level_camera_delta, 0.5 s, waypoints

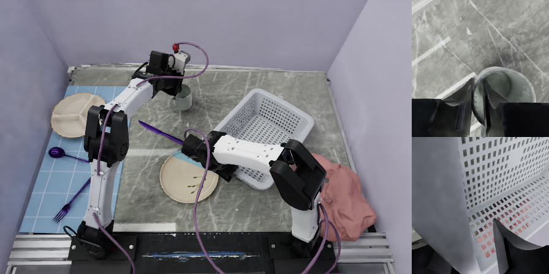R 122 880 417, 37 83 41, 52 -55 65, 46. L -94 861 744, 42 65 63, 83 0 -56, 12. Camera 961, 1 86 52, 100 -2 0

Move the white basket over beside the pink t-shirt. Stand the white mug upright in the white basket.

R465424463502500509501 L529459455495518500488
